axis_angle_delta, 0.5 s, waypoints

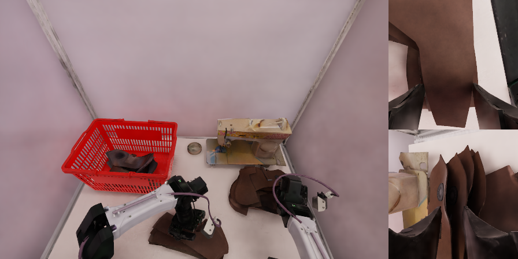R 295 -430 140, 53 -63 -57, -72 2 -69, 25. L 147 13 108, -37 -21 -91, -86 44 25, 57. Camera -68 -22 878, 71 -2 -71, -3 -100 0

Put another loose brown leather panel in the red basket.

right position: 1.2 -0.1 0.4; rotation: 0.14 -0.36 0.92 4.1; gripper: 2.6
left position: 4.6 2.9 12.2; rotation: -0.23 0.11 0.97 36.9; gripper: 4.2
